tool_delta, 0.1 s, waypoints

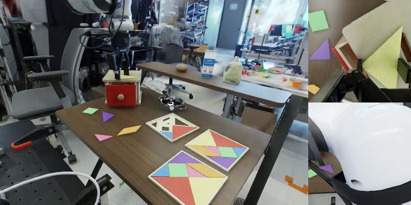R -122 198 694, 1 100 0, 43 0 90, 59. Camera 318, 2 41 91, 100 -4 0

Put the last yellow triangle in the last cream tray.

R442487465501501500461
